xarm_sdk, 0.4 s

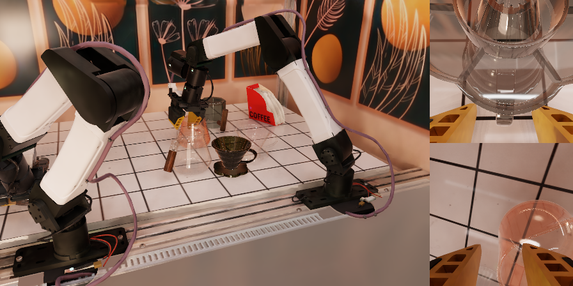R 406 -34 71, 15 24 -96, 24 -95 -20, 41. L 195 392 27, 60 -2 -80, -2 -100 1, 54. Camera -615 256 467, 86 -33 -39, -36 -93 1
right.set_servo_cartesian([406.4, -34.1, 71.2, -168.3, -11.5, 11.5])
right.set_gripper_position(379)
left.set_servo_cartesian([195.2, 391.5, 27.1, 179.6, -37.0, -0.7])
left.set_gripper_position(490)

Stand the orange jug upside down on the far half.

right.set_servo_cartesian([406.0, -33.8, 71.2, -168.3, -11.5, 11.5])
right.set_gripper_position(0)
left.set_gripper_position(494)
